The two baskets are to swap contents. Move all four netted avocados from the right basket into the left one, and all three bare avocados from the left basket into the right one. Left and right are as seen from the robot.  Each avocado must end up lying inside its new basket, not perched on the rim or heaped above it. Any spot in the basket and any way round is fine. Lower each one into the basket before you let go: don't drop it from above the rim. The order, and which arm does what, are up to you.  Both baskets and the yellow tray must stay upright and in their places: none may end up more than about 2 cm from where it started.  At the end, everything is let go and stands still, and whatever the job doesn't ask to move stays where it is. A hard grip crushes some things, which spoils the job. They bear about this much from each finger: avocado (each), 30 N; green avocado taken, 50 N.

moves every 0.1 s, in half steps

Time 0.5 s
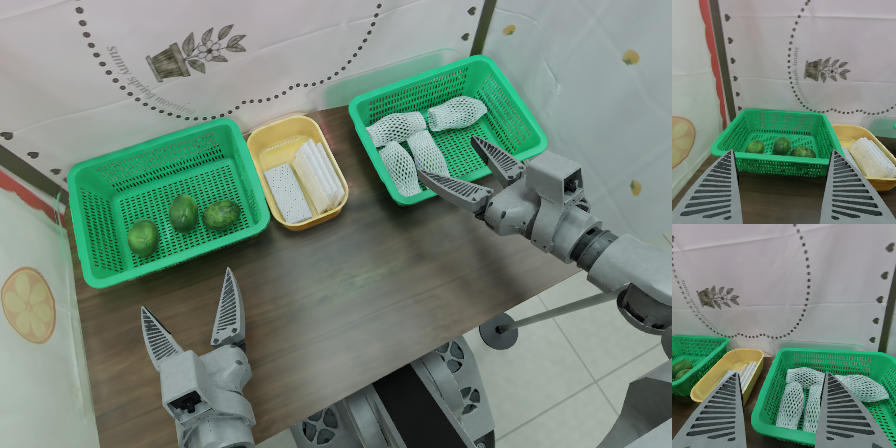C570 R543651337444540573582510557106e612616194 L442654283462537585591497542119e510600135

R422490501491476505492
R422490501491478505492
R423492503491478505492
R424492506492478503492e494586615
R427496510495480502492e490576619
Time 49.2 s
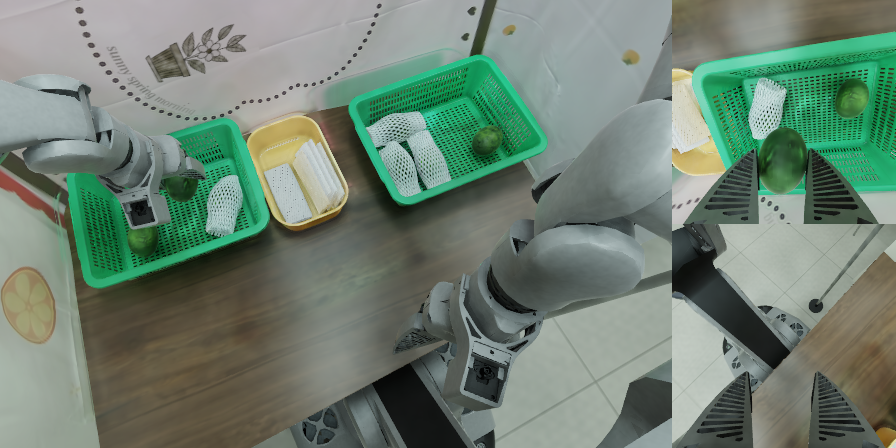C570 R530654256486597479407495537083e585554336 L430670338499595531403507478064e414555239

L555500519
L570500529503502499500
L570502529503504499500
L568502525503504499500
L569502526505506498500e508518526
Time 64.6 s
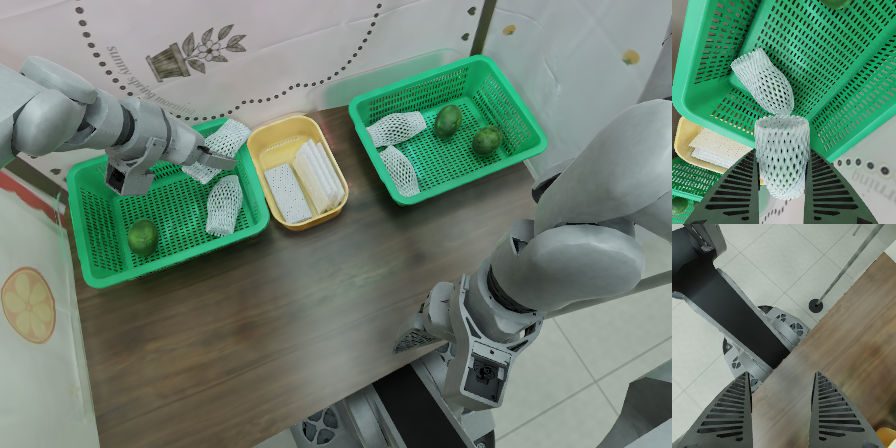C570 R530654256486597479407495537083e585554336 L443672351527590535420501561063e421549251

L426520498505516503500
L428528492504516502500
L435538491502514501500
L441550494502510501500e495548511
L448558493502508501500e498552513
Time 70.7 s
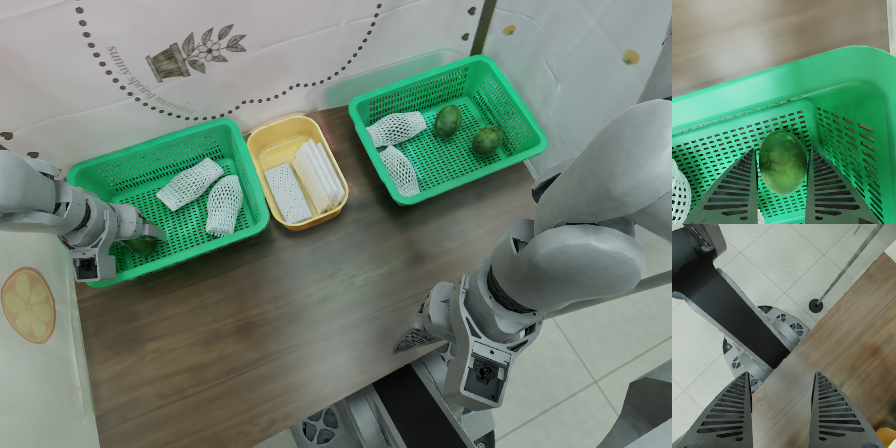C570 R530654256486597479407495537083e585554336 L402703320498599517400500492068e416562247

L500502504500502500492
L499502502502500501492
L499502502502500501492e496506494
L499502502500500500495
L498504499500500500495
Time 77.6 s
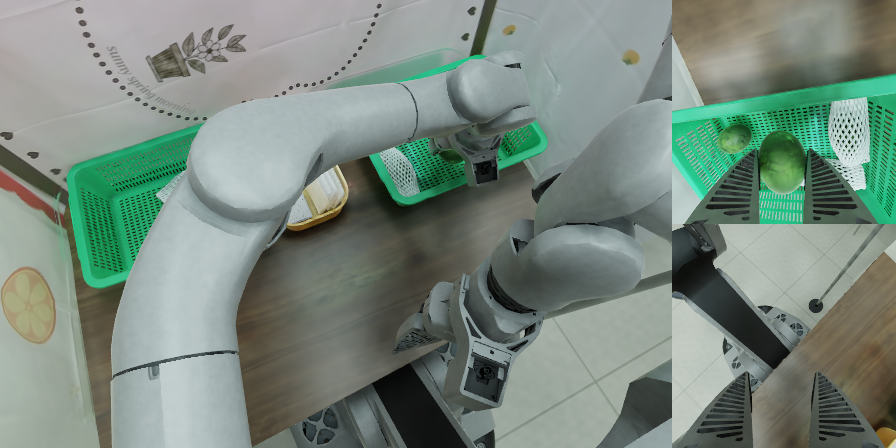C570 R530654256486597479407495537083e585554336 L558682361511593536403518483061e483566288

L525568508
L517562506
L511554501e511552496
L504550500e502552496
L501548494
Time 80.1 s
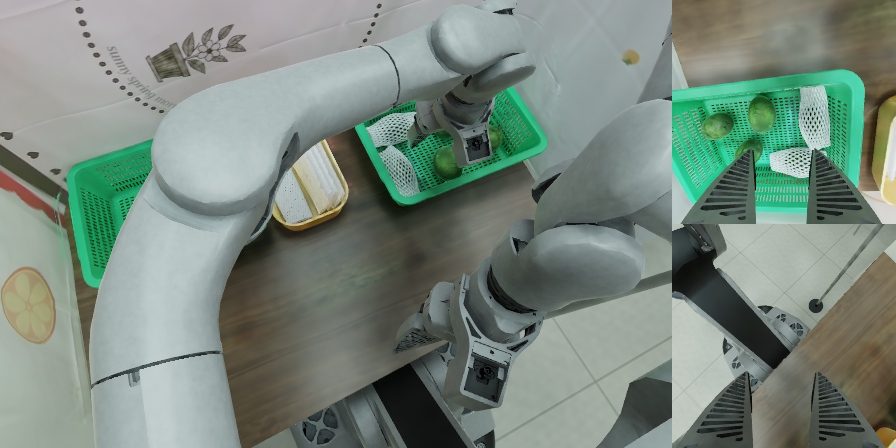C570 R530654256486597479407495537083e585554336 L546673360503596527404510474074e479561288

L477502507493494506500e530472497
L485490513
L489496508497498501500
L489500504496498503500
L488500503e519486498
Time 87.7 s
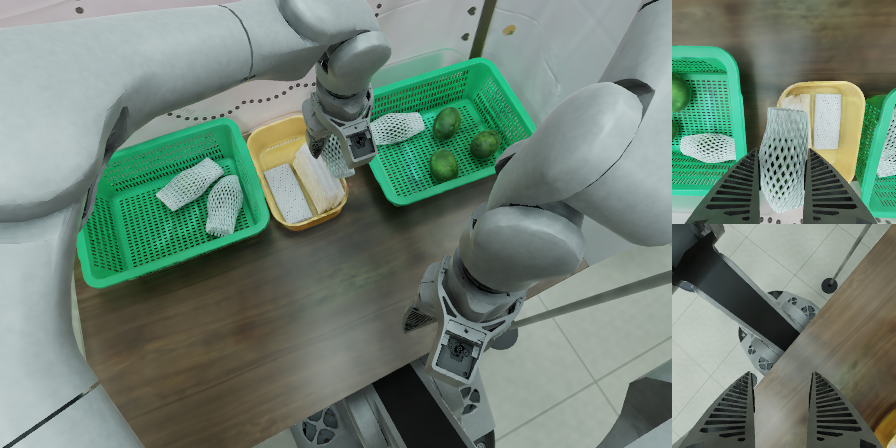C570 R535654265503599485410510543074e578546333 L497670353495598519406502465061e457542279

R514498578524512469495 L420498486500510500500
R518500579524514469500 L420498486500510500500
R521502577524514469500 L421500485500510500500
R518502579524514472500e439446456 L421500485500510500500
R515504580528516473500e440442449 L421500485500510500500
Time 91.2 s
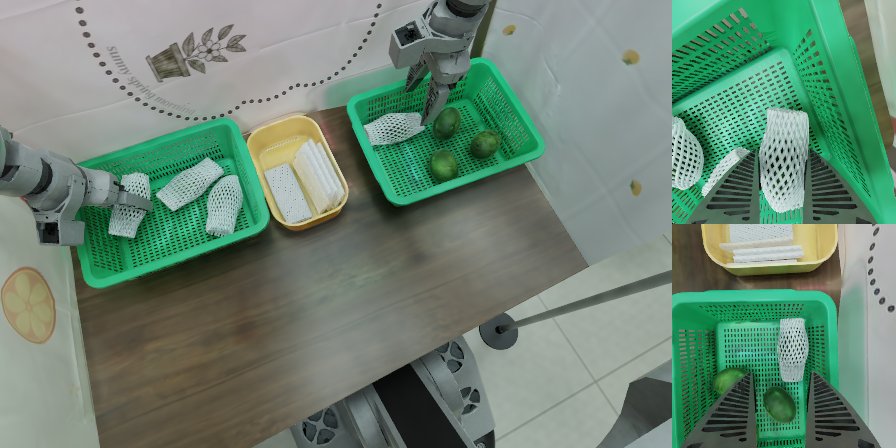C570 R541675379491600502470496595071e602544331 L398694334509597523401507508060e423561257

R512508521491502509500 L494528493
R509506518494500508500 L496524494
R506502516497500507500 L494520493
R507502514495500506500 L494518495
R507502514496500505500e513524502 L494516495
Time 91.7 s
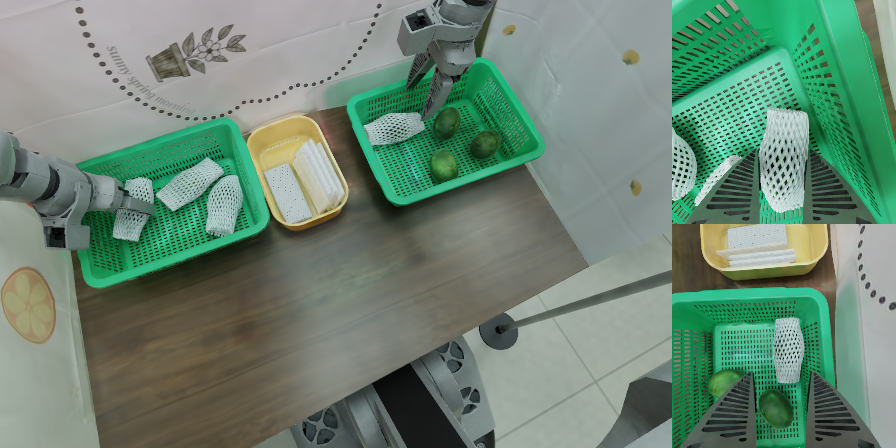C570 R541676382485599496471499596071e605550331 L398698334509597522401508508060e423564258

R507502514497498505500e514526502 L495516496
R513506510496500505500 L495516496
R509504509 L495512497
R506500505 L495508497499500502514
R505498503 L495506496499500502514
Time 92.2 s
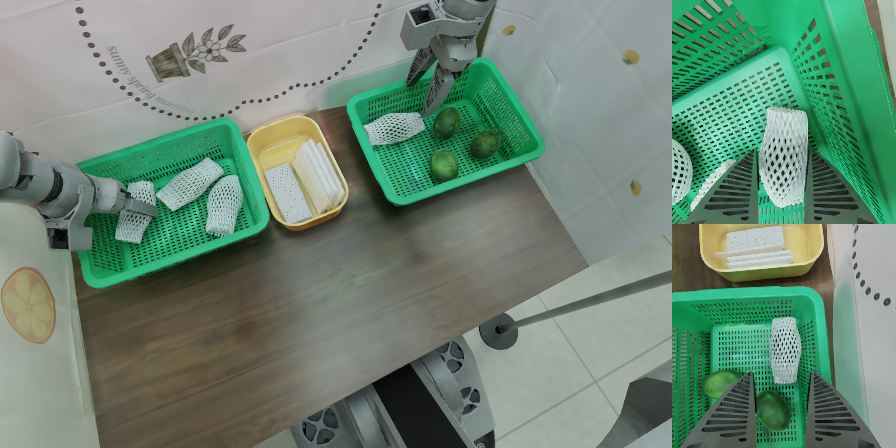C570 R542677384482598494472501596071e607554332 L398700334509597522401507508068e423565259

R505496503 L495504496499500502509
R505496503 L495504496
R505498503 L497504496
R507498503 L497504496
R505496504 L499502497
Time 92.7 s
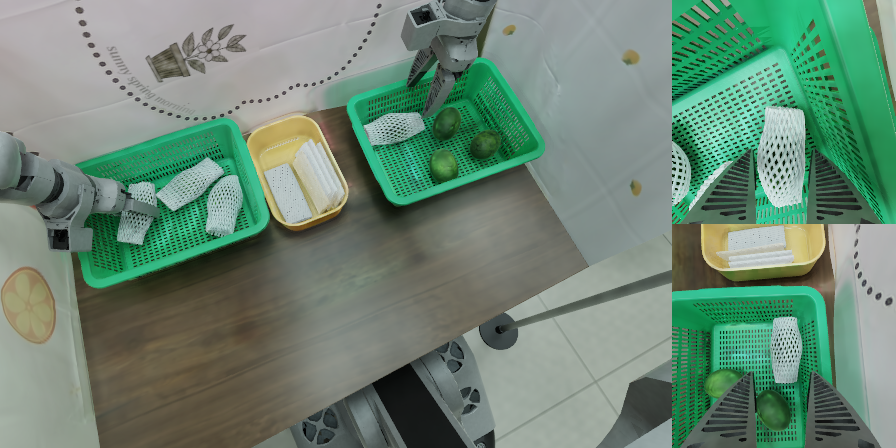C570 R542677384482598494471501596071e607554332 L397701334508597522401507508073e423565259

R501496503
hold
hold
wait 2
R496524498 L495472496
R495546497 L494442493
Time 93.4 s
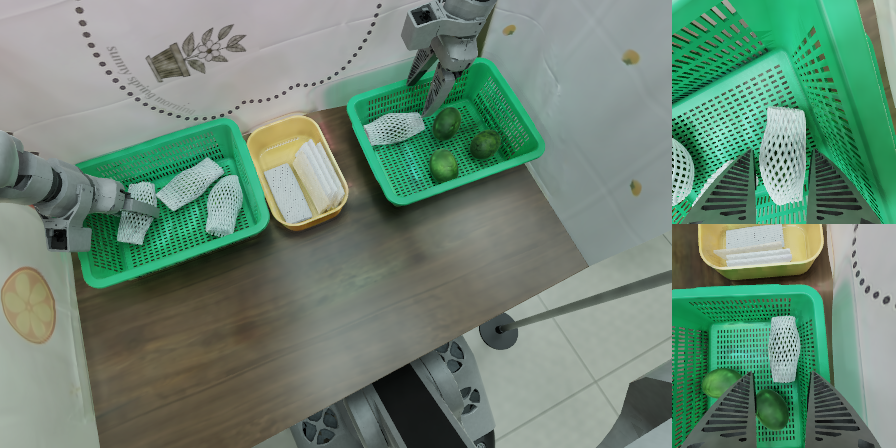C570 R542679384482598495471500596071e607555332 L397698333509597522401507508073e423563258

R494556493 L490422493
R493548492 L490420493
R490544493 L490420493
R492530494 L493448497
R492524494 L489448495497502505500
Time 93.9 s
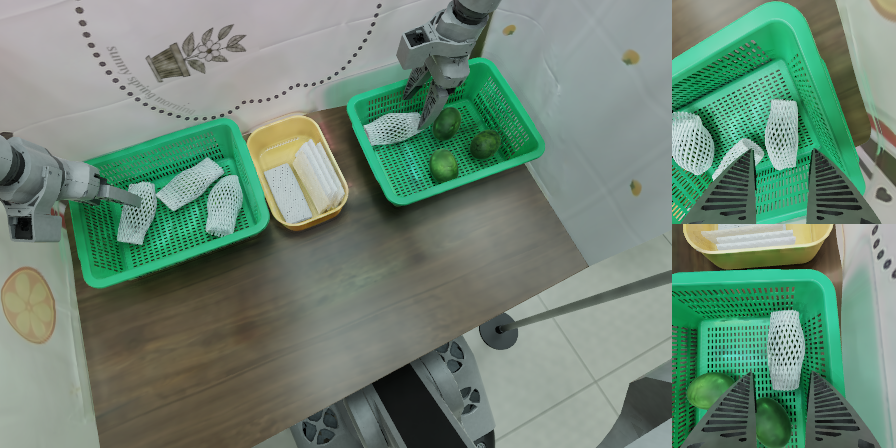C570 R542688384483598495471500596071e605560333 L395682332508597522401506508073e421553252

R491524496 L485438489495504511500
R491528496 L483422494496504514500
R494522495e501522503 L484446497498502510500
R494520495e502522501 L477450493496504514500
R501526494 L468444489493506519500e509468495
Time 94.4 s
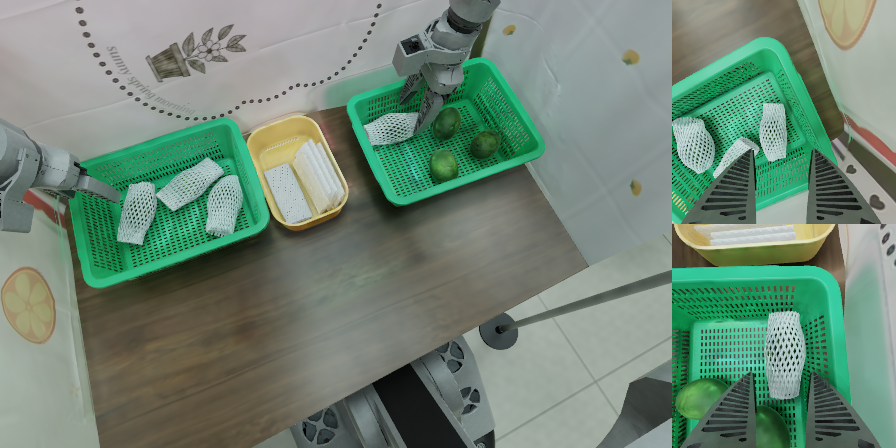C570 R540692384482598494471500596071e604564334 L391668329498598517401496511073e422544250

R500528496 L463430494492508521500
R499518497 L478452496496504514500
R494516495 L476454495497504512500
R489516495 L462448491494504513500
R488520492 L453438491493504514500
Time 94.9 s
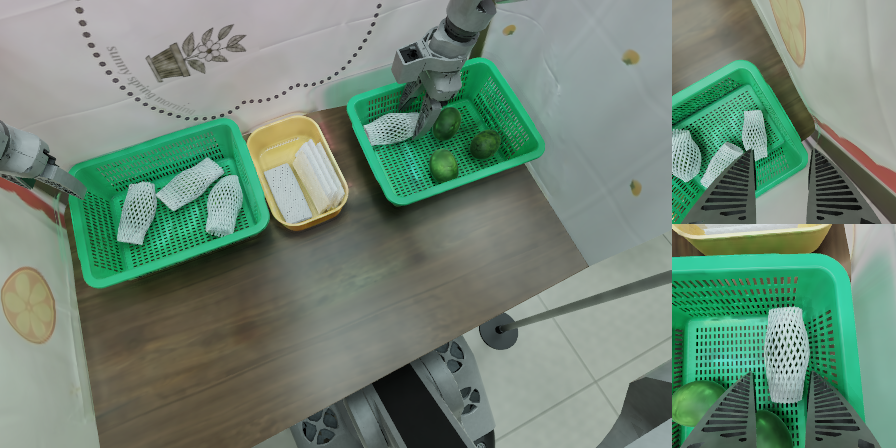C570 R540696383483598495471500596071e603567334 L382656327486598512403484516073e425537250

R490514493 L469456496498502510500
R485516490 L488480501
R477522487 L498496499e514488509
R470526484 L497498496e515488511
R467524480 L501488512
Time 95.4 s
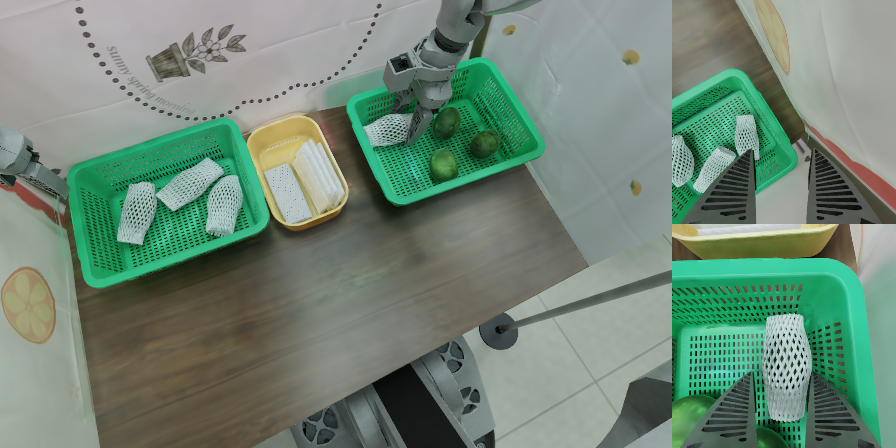C570 R536700381482598495471500596071e601569335 L380652326483598511403481517073e428534251

R468520483 L502492510
R472516484
R484510488497500501495 L499502497
R493506492499500502495
R494504493499500502492
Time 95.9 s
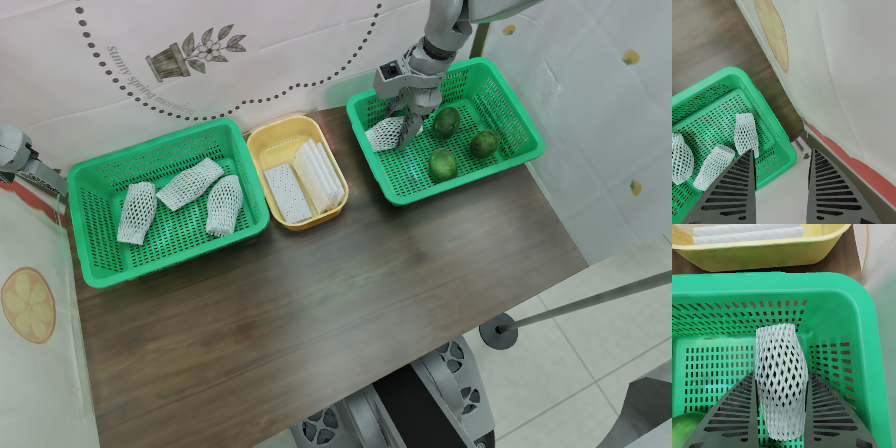C570 R532702380482598495471500596065e598570336 L379652326483598512403481517073e428534252

R494504493498500499492
R495502496498500499492
R495504496500502500492
R495502496499502502495
R497502496499500502495
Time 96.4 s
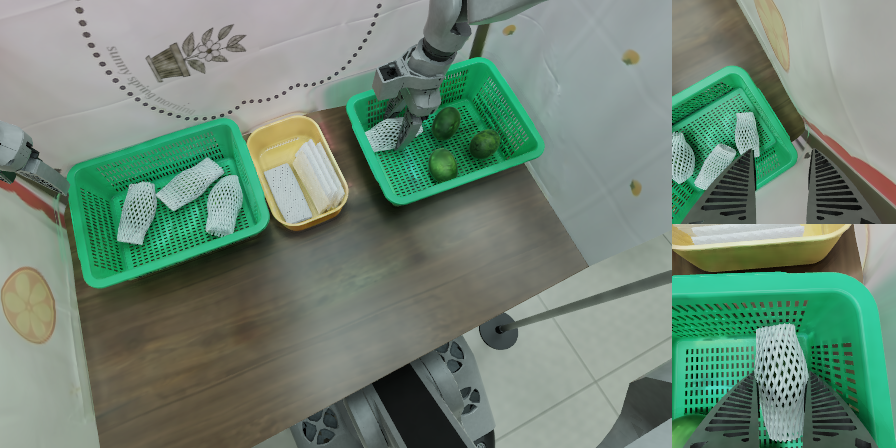C570 R532703380482598495471500596063e598570336 L380652326483598512403481517073e428534252

R500480496500500500506
R504460495
R506436501
R508424506e528464491
R506434507e526474492 Le509494509
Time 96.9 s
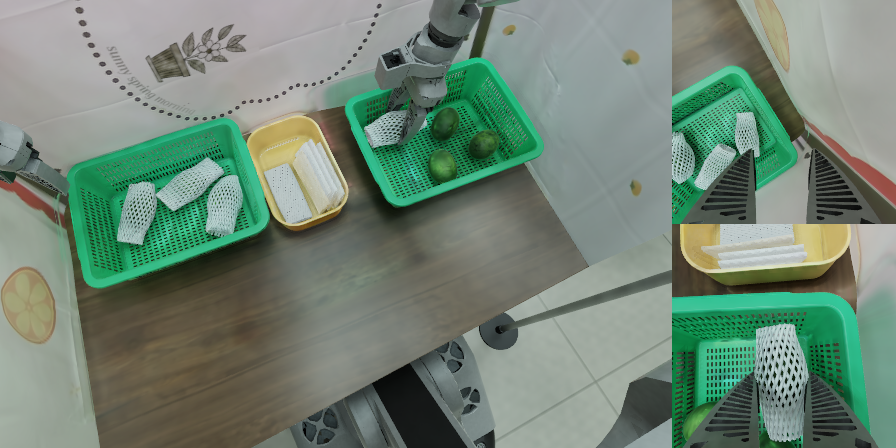C570 R532693377482598493470501596063e601564335 L380652326483598512403481517073e428534252

R504434506 Le511494510
R501434503 L499492506
R495434506
R499460506 L497502496
R500468504 L497502496
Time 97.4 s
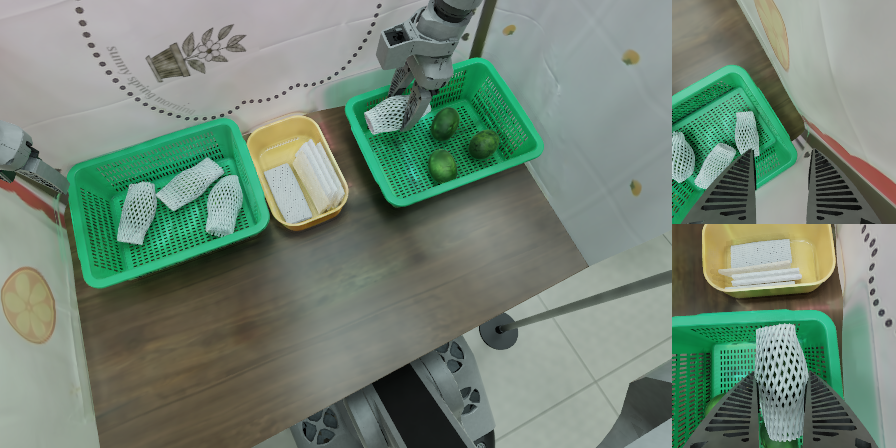C570 R531679377482598494471500596063e604558333 L380652327483598512403481517073e429533252

R499468502
R498468504
R498472504
R498476504
R498480504
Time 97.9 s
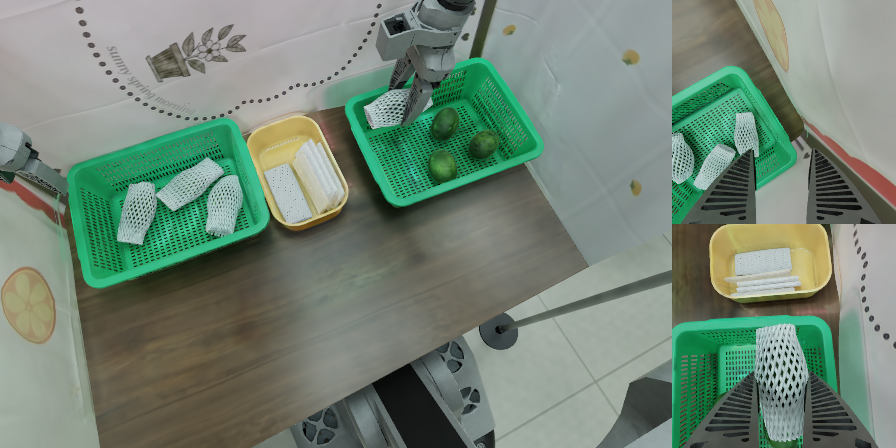C570 R531674376482598494471501596063e605555332 L379652326483598512403481517073e430532253

R498482504 Le507496508
R498482504 Le509496509
R498482504 L499494506
R496484503e505502498
R496486503e504502500
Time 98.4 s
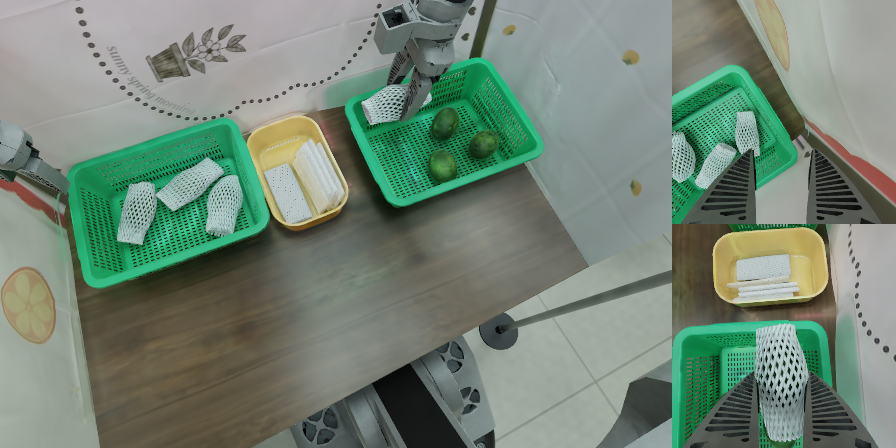C570 R530670376482598494471500596063e605554332 L380651327483598512403481517073e431532253

R505496503 L497502496
R506502501
R505502503
R507500503
R507500503
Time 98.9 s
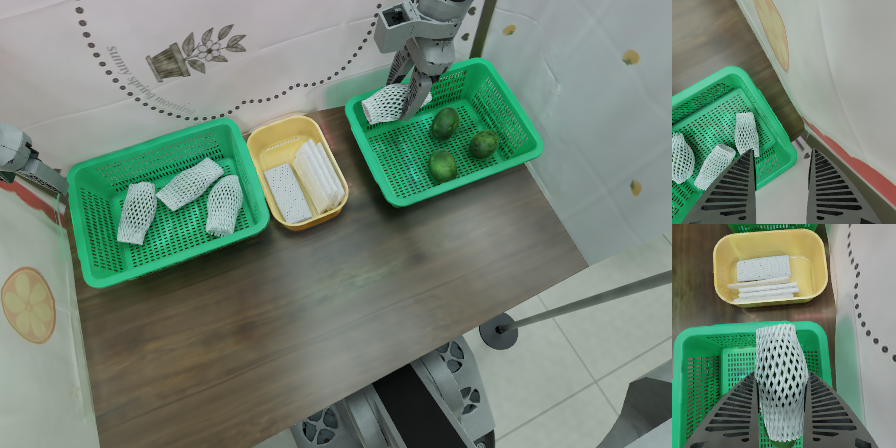C570 R530670376482598494471500596063e605554332 L380652326483598512403481517073e431532253

R505500503
hold
hold
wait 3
R472500489
R445500476499498502500
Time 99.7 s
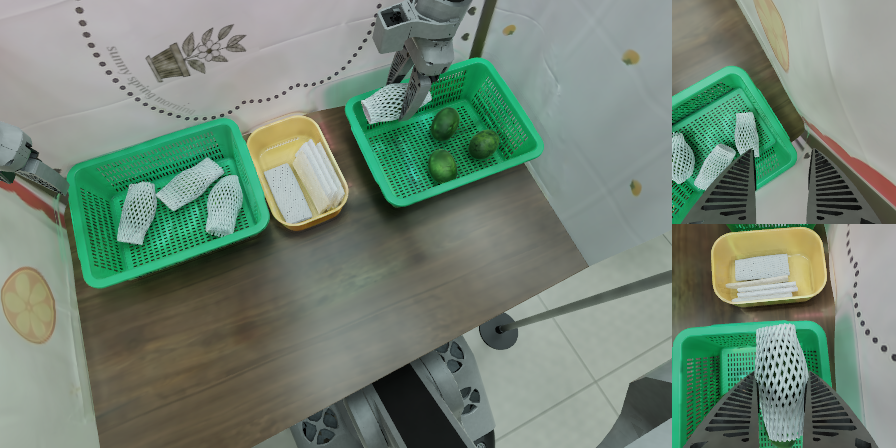C570 R527670376482598495471500596063e604553332 L380652326483598512403481517073e431532253

R451500477
R457506475
R441504470501498503500
R429504464501494503500
R431506463501492503500
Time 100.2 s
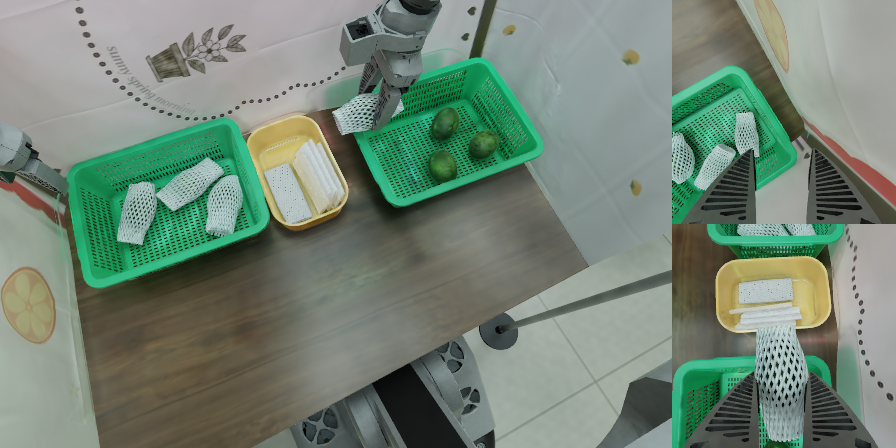C570 R516669370481598495469499595063e597553334 L380652326483598512403481517073e431532253

R429506464502492505500e472522509
R429506462502494505500e476524509
R437510461502494505500
R435510460502492505500
R430506460502490505500
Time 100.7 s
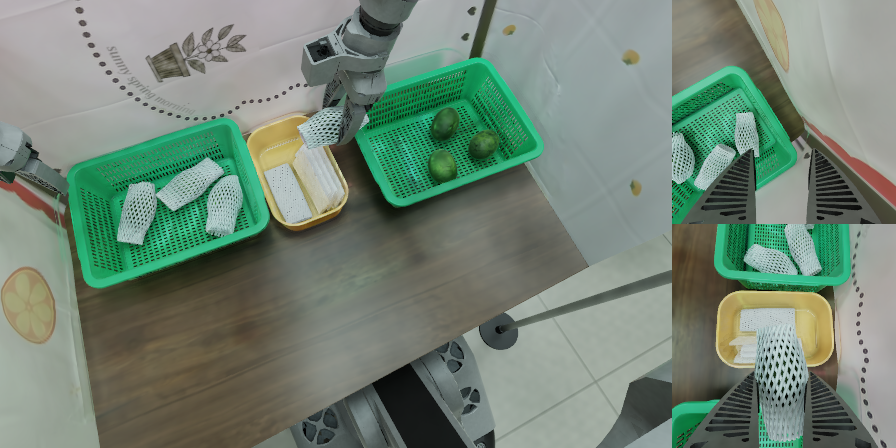C570 R497669362476597497463493593063e589557336 L380652326483598512403481517073e431532253

R429506462502492505500
R428504461504492506500
R429504462504492506500
R430504460502492505500e463528503
R430506460502492505500e462532502
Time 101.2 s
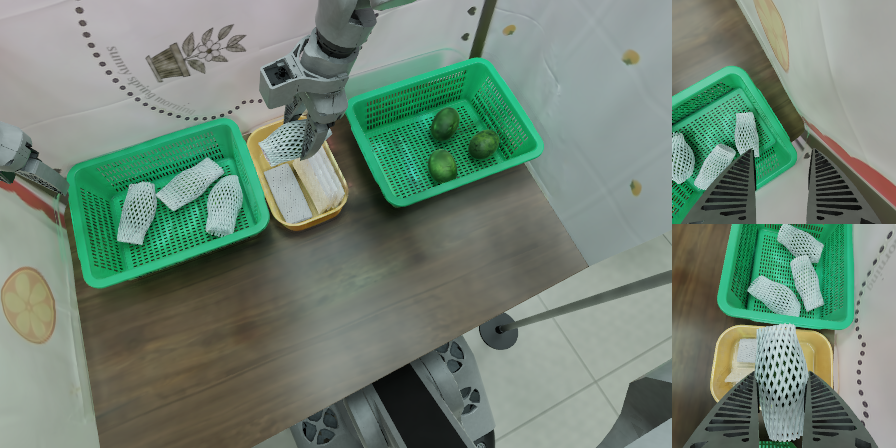C570 R480669354471596499457488590063e580559336 L380652326483598512403481517073e431532253

R436512463502492505500
R433508464504492506500
R429504464504492506500
R430504460504492506500
R429504459504492506500
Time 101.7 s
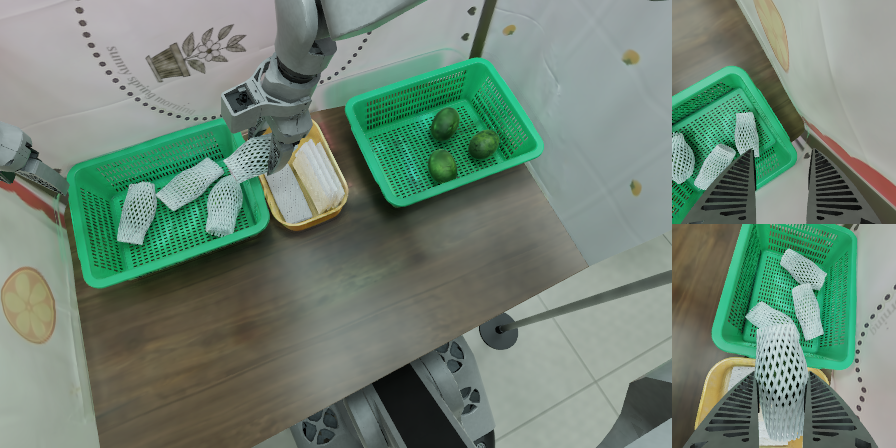C570 R464669347466594501452482586063e570563335 L380652326483598512403481517073e431532253

R429504459504492506500e451530490
R428504461502492505500e452534488
R432510461503492504500
R430510460505492504500
R429508459504492506500
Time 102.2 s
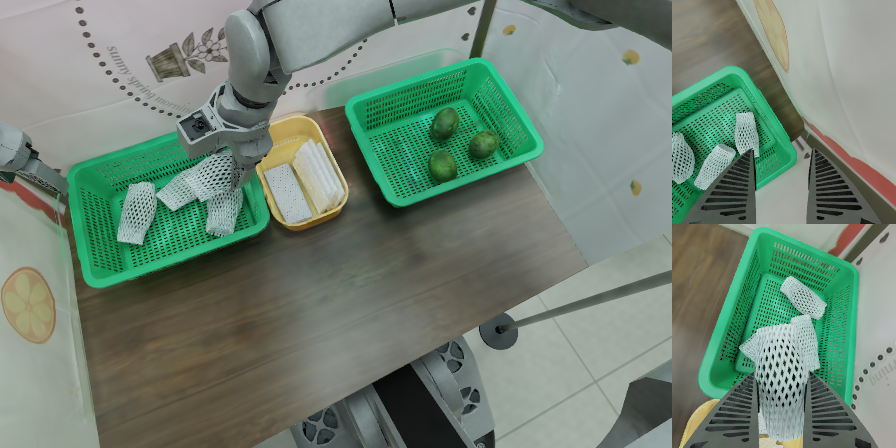C570 R447670340462593503448476582063e558569332 L380652326483598512403481517073e431532253

R430512460504492506500
R426514460504492506500
R425514458504492506500
R428520457504492506500e452546471
R429528458504492506500e454552467
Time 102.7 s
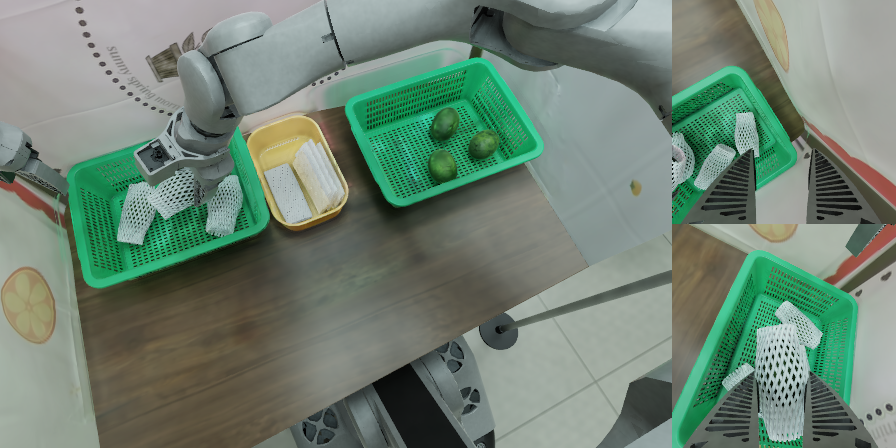C570 R430673333457590505444469577063e546575326 L380652326483598512403481517073e431532253

R441540456500494504500
R444548460498494504500
R447556462499496502500
R455562465499496502500
R467568467
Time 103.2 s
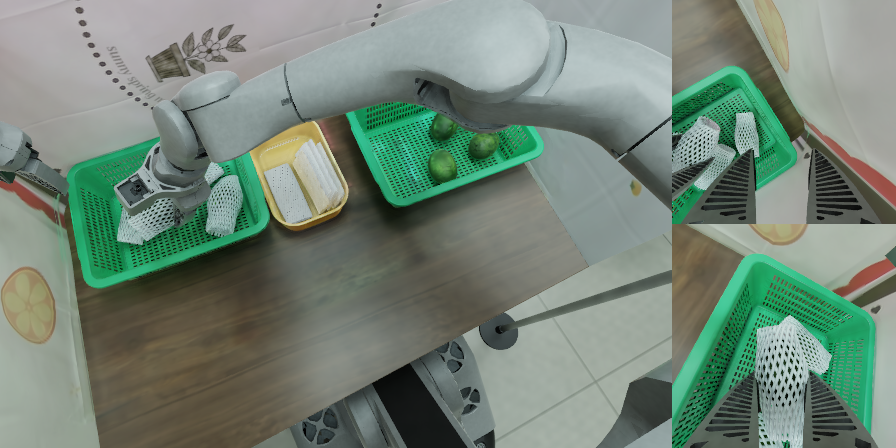C570 R418684328455589505442467575063e537587316 L380652326483598512403481517073e431532253

R479576474
R488556479
R493546481e493546472
R495546487e497548474
R501548485
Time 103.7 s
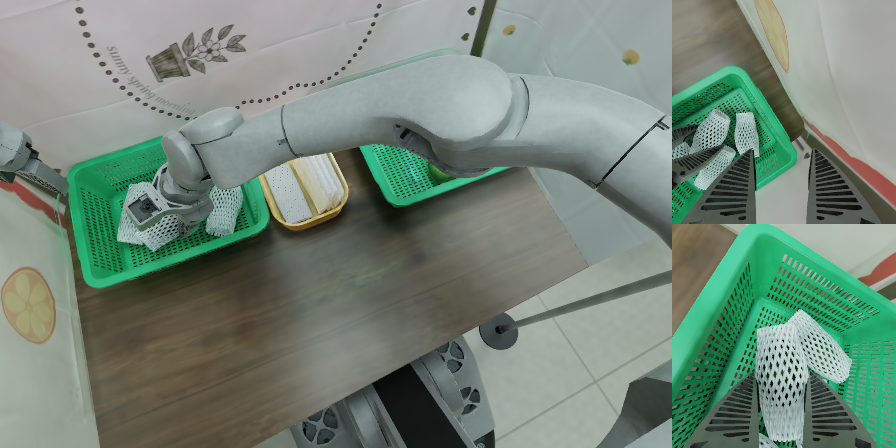C570 R416696327455589506442466574063e534597310 L380652326483598512403481517073e431532253

R499536484
R497518488500500500514
R500510491500500500514
R499504493500500500509
R499504493
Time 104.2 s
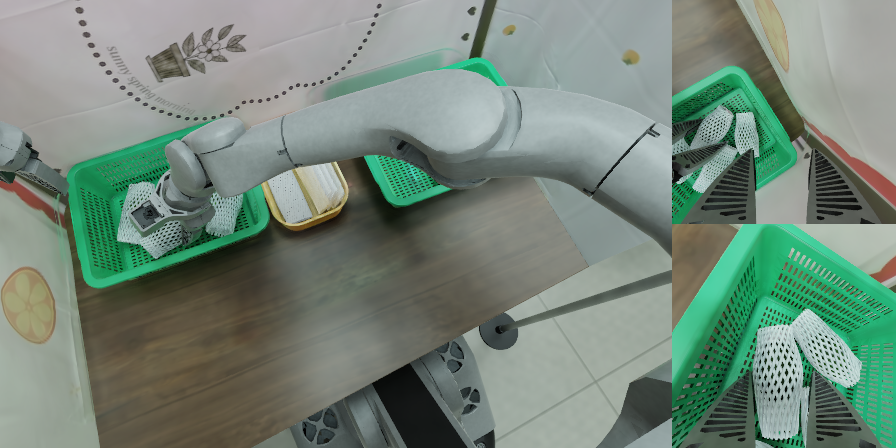C570 R416699325455589505442467574075e534599308 L380652326483598512403481517073e431532253

R500504496
R500504496
R506486492
R513468491
R512450497
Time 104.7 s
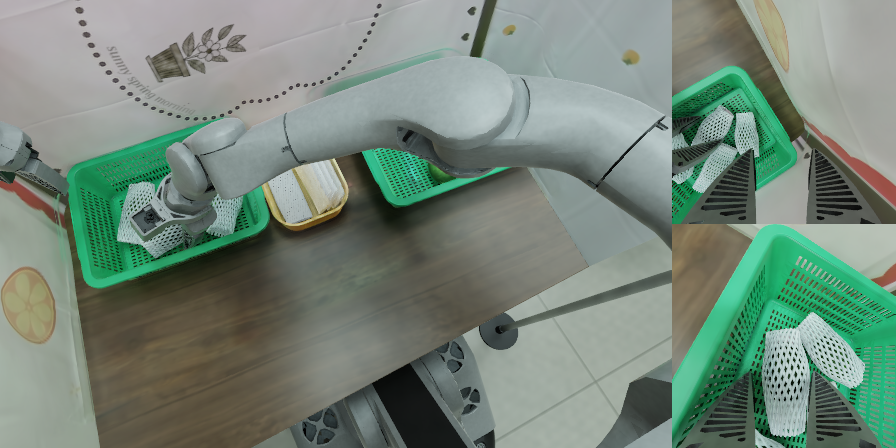C570 R418697323456590505442467574075e535597311 L380652326483598512403481517073e431532253

R513446502
R513446502e521480530
R513446500e522482528
R521448499
R520442496
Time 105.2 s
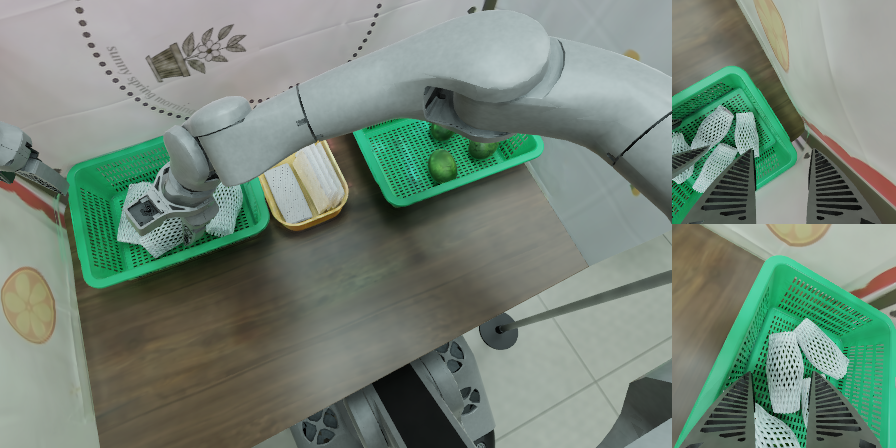C570 R422685321456590505442467574075e540591318 L380652326483598512403481517073e431532253

R516432499497502501500
R519430498496504500500
R516410499494504499500
R512394497492506498500
R505426504e505472509
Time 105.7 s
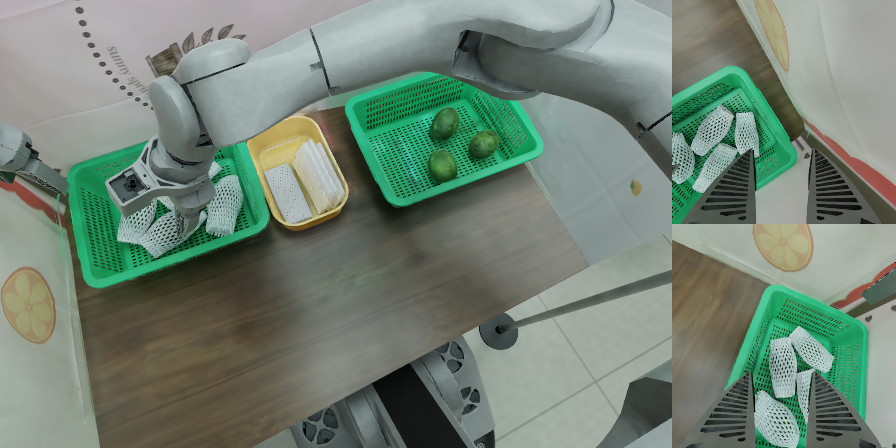C570 R426666319456590501444472578075e543581323 L380652326483598512403481517073e431532253

R502470505e503496504
hold
hold
hold
hold
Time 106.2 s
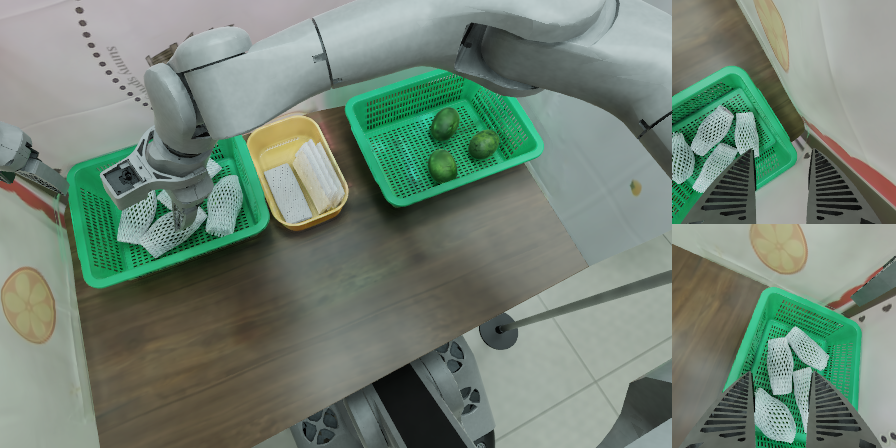C570 R426664320456590502444472578075e543581323 L380652326483598512403481517073e431532253

hold
hold
hold
hold
hold
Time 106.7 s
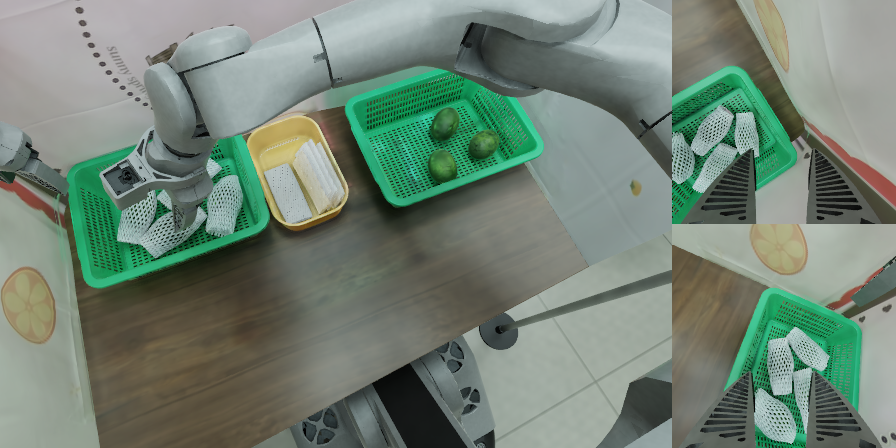C570 R426664320456590502444472578075e543581323 L380652326483598512403481517073e431532253

hold
hold
hold
hold
hold
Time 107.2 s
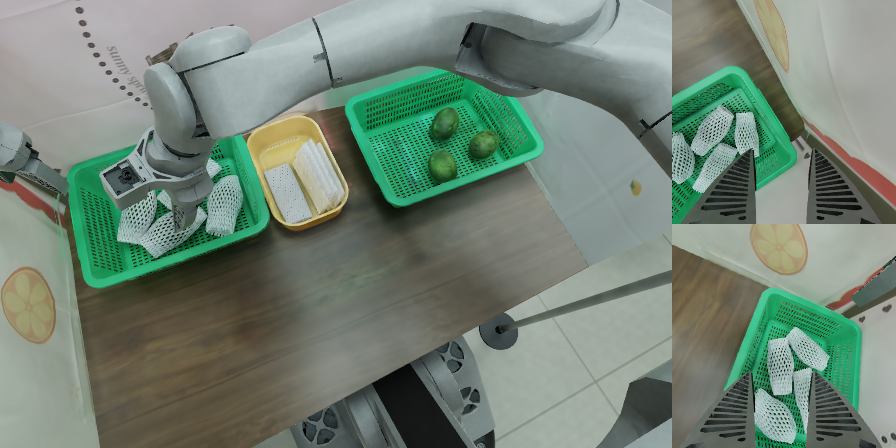C570 R426664320456590501444472578075e543581323 L380652326483598512403481517073e431532253

done
